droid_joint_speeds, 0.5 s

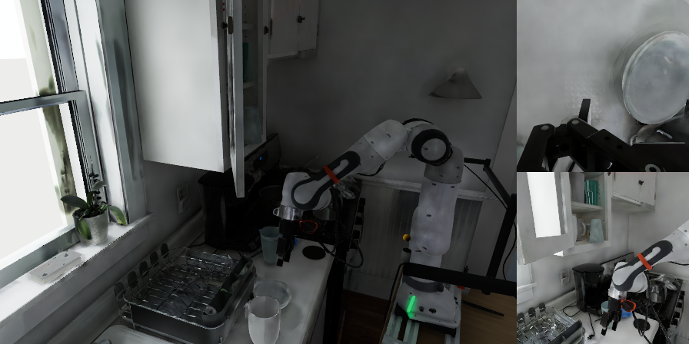R joints 11 -2 12 -137 35 137 -12, 439 262 105, -9 41 -91, -13 90 42, 88. Camera -2 1187 879, 47 -80 -37, -86 -51 0

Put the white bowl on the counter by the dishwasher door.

[0.04, 0.00, -0.04, 0.00, 0.00, -0.01, -0.01, 0.00]
